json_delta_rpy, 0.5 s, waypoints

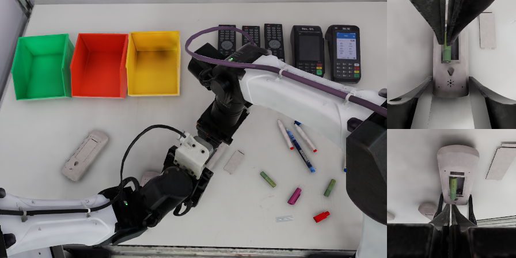R 253 2 65, -5 16 -99, -57 -82 -10, 2. L 203 32 21, 68 -47 -56, -57 -82 -1, 49. Camera 1 3 703, 42 4 -91, 2 -100 -4

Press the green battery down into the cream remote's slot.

{"right": {"position": {"x": -26.3, "y": 21.4, "z": -16.9}, "rotation": {"roll": -3.5, "pitch": 2.6, "yaw": -0.3}}, "left": {"position": {"x": -0.1, "y": 0.0, "z": 0.1}, "grip": 0.34}}
